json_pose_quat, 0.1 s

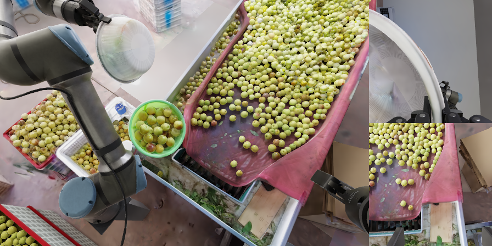R 405 -278 553, 41 3 -91, 2 -100 -2, 88. L 478 553 525, 23 -97 9, -2 9 100, 13. Camera 146 -44 1049, 33 26 -91, 62 -79 0
{"right": {"position": [0.405, -0.278, 0.553], "rotation": [0.014, -0.977, -0.005, -0.212], "gripper": 0.088}, "left": {"position": [0.478, 0.553, 0.525], "rotation": [0.733, 0.670, 0.078, 0.085], "gripper": 0.013}}

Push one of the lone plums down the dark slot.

{"right": {"position": [0.457, -0.235, 0.495], "rotation": [0.025, -0.987, -0.002, -0.156]}, "left": {"position": [0.478, 0.553, 0.526], "rotation": [0.733, 0.670, 0.079, 0.086], "gripper": 0.000}}
